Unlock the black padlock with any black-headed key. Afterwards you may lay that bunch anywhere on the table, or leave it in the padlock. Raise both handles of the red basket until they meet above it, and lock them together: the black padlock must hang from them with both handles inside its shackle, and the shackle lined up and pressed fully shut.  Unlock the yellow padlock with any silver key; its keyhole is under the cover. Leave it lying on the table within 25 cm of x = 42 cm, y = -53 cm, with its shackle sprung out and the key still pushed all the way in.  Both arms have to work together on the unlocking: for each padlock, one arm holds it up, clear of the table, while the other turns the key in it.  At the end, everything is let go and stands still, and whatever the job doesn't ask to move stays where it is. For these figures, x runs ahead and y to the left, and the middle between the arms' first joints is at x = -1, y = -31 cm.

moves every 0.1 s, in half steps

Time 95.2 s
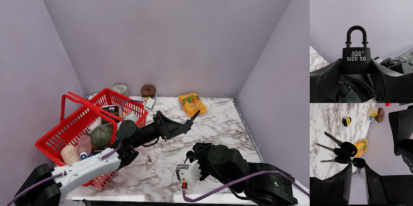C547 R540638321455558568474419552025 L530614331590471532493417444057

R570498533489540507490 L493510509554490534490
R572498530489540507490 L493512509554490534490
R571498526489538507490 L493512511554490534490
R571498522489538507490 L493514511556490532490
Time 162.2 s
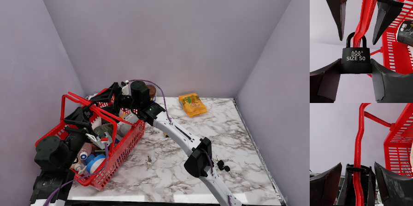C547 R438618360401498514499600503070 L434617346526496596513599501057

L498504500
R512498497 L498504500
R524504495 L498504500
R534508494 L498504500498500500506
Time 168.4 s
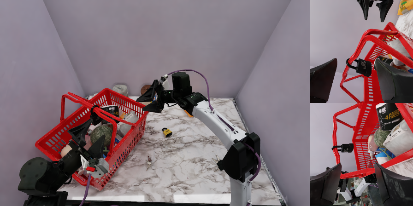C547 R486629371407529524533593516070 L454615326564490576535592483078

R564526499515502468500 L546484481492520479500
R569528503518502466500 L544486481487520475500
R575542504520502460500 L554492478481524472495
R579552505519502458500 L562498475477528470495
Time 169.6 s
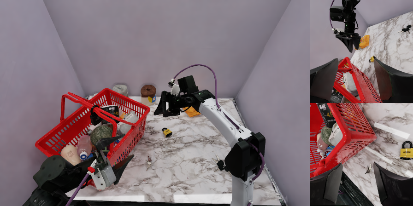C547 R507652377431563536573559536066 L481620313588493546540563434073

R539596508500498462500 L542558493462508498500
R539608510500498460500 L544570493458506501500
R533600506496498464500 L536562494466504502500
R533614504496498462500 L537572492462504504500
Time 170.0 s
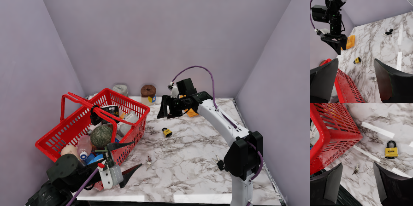C547 R512660379441570539580546539066 L487627310592500540535551421073

R533614506498496460500 L537578492458502507500
R528598503498496466500 L532568495464502504500
R523600508500494464500 L535580488461502508500
R521602508502494462500 L533586486459500511500
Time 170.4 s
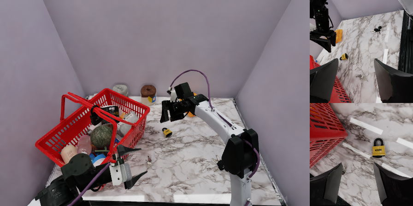C547 R516670381451577540585533540066 L492636307593509536531537412073

R515592504502494466500 L529574487465498510500
R516598502502494464500 L528584483463498514495
R519600504502494462500 L525590485464494516495
R519590506502496466500 L521584486467494514500
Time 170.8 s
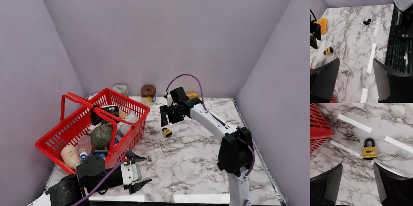C547 R518680383461582542588519544066 L497646303593521531527522406068

R521596504502494464500 L516594482466494518500
R520594502502494466500 L510590485468492518500
R520590500502494466500 L510586483470492519500
R514572498501496474500 L505564489479492514500
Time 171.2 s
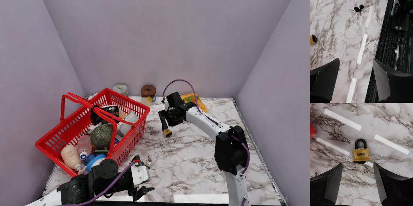C547 R520689384472585544588506547066 L500657300590534528526509404068

R510554495498498480500 L501558492483492512500
R507538493497500488500 L497552494487492511500
R505532493495500490500 L497550494489492511500
R503532492495500492500 L499548494489494511500
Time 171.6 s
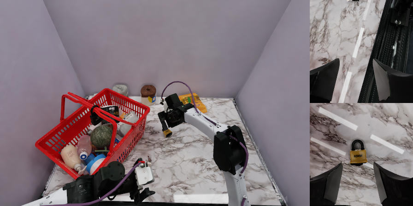C547 R521690385475585545588501547066 L500664299587541527528504404068

R503534490493500493500 L498544496491494511500
R503532490493500493500 L496542496493494509500
R501526488493500495500 L498538496495496509500
R503516490 L498538496495496509500
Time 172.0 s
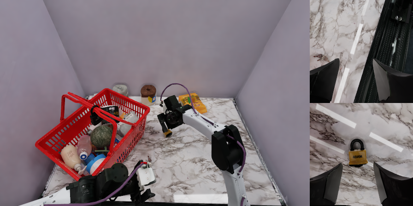C547 R521694384477587543588500547066 L500667298585545527530500405068

R503504494 L498536496495496509500
R502498498 L498532498497496506500
R502496498 L498526498498496504500
R502496498 L496522500
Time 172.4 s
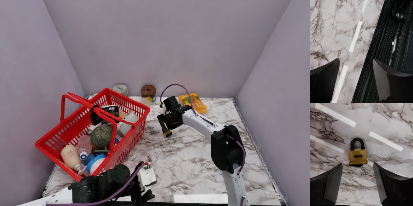C547 R521695383477587543588500547066 L500670297584548527531499405068

R502496498 L498516502
R502496498 L498514502
R502496500 L498514502
R500494500 L500512502
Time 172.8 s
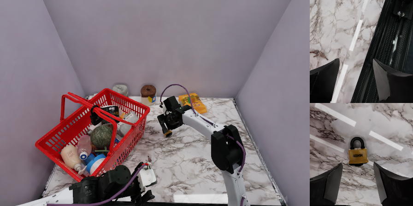C547 R521695383478588542588500547066 L499672297583549527532499405068

R500494502 L502504502
R500494502 L504496504
R500494502 L504494504
R498494502 L504494502
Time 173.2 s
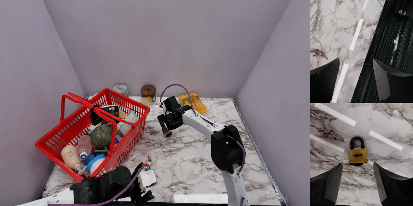C547 R521695383478588542588500547066 L499672297583549528532499405068

R498494502 L502496502
R500494502
R500494502
R500494502
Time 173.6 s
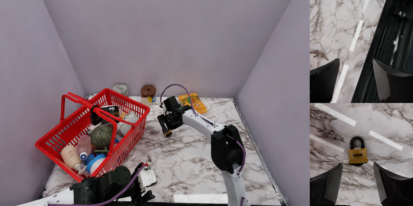C547 R521695383478588542588500547066 L499672297583548528532499405068

R498494502
R495510509502496502500
R493522511502494502500
R490532515502492502500
R488540515500490500500
R489542511498492500500
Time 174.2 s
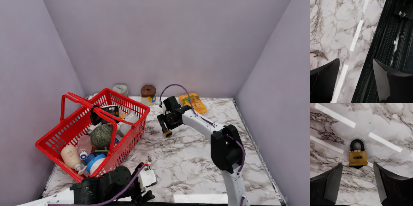C547 R521696384477587543587499549066 L499672297583548528532499405068

R491544507498492500500
R491538509500494502500
R491530509502494502500
R492536505
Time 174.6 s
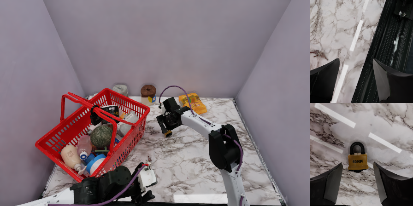C547 R520698385476587544587499550066 L499672297583548528532499405068

R496544500
R498548498
R498546498
R498540498
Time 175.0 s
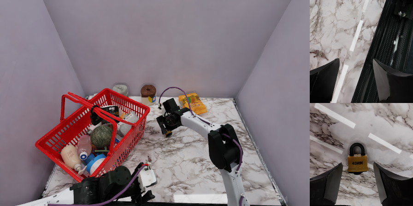C547 R520700385476587544587499550066 L499672297583548528532499405068

R498536498
R498532498
R498532498
R498532496496496500500
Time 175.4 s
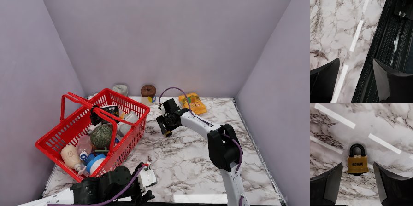C547 R520701385476587544586499550066 L499672297583548528532499405068

R500530496
R500522496
R498508500
R496496504
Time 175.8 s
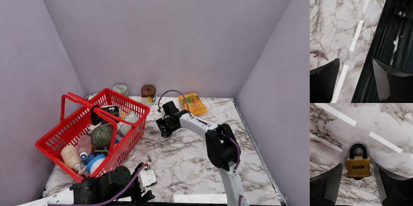C547 R520705384475588541585500552066 L499672297583548528532499405068

R498492504
R498492502
R500494502
R500494502
R500494502
R500494502
R500494502
R500494502
R500494502500502500464
